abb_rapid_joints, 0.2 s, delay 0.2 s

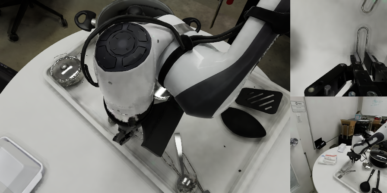R joints 9 79 -11 -62 14 140 70, 729 18 18, 2 -2 -100, 95 30 1, 15. Camera 809 165 536, -30 -34 -89, -74 67 -1
MoveAbsJ [9.1,79.0,-10.5,-61.6,14.1,140.4,70.5], vmax, fine, tool0;
g_MoveTo 15.2;

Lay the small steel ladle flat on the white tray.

MoveAbsJ [8.8,79.9,-10.4,-58.8,15.1,137.4,71.9], vmax, fine, tool0;
g_MoveTo 0.0;
